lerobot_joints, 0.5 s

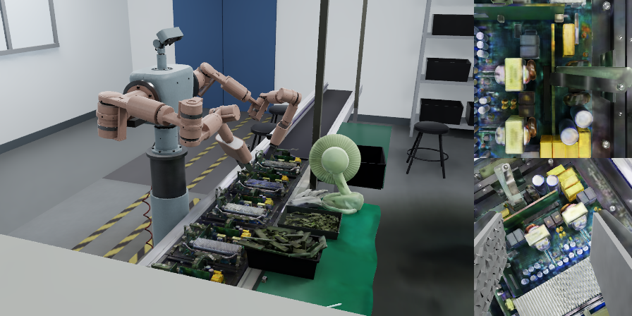R joints -8 79 4 -101 70 60 34, 374 6 203, 21 54 -81, 87 -49 -10, 39. L joints -138 -63 143 -91 -71 117 126, 369 398 130, -39 0 -92, 0 100 0, 81. Camera 946 -1677 893, -32 88 -34, 94 34 0
{"right_j1.pos": -7.8, "right_j2.pos": 79.0, "right_j3.pos": 3.9, "right_j4.pos": -100.6, "right_j5.pos": 69.5, "right_j6.pos": 60.3, "right_j7.pos": 33.7, "right_grip.pos": 48, "left_j1.pos": -137.9, "left_j2.pos": -62.6, "left_j3.pos": 142.9, "left_j4.pos": -91.4, "left_j5.pos": -71.4, "left_j6.pos": 117.1, "left_j7.pos": 126.0, "left_grip.pos": 98}

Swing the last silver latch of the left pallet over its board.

{"right_j1.pos": -7.8, "right_j2.pos": 79.0, "right_j3.pos": 3.9, "right_j4.pos": -100.6, "right_j5.pos": 69.5, "right_j6.pos": 60.3, "right_j7.pos": 33.7, "right_grip.pos": 49, "left_j1.pos": -141.2, "left_j2.pos": -65.3, "left_j3.pos": 142.6, "left_j4.pos": -87.8, "left_j5.pos": -76.7, "left_j6.pos": 121.6, "left_j7.pos": 124.0, "left_grip.pos": 100}
